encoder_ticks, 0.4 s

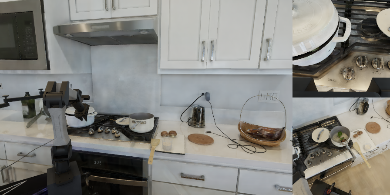R joints 67 85 65 -25 11 11, 175 349 140, 45 56 -69, 78 -62 0, 31. Camera -25 -814 497, 54 83 -17, 84 -54 1
2810,3019,2791,1765,2175,2172,31

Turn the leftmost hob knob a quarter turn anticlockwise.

2803,2977,2716,1801,2209,2193,32
